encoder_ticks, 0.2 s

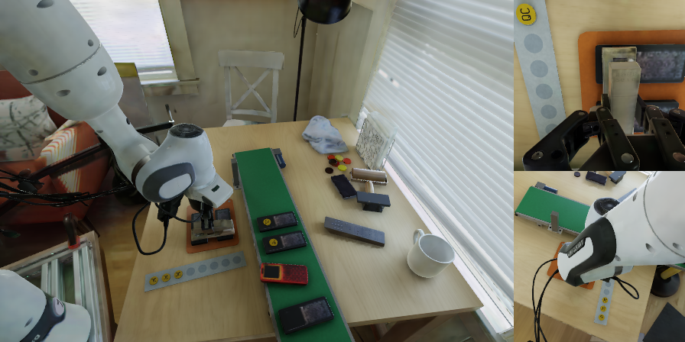R joints 18 15 -4 -152 2 167 35, 405 96 49, 0 -1 -100, 37 93 -1, 32. Camera 303 -359 679, 38 63 -68, 85 -53 -2
2255,2222,1997,320,2069,3943,2447,32

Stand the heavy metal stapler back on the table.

2255,2222,1997,320,2069,3943,2447,15
